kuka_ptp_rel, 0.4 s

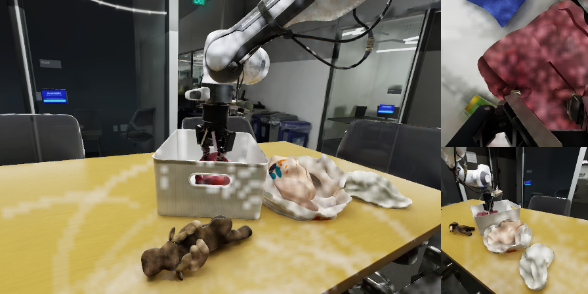R joints 15 33 11 -95 -7 128 -85, 621 287 120, -1 1 -100, -92 -40 1, 55. Camera 20 549 334, 87 -41 -26, -41 -91 6

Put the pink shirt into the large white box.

PTP_REL {A1 0.18, A2 -0.08, A3 -0.27, A4 -0.12, A5 0.20, A6 0.06, A7 -0.17}
GRIP(15.6)
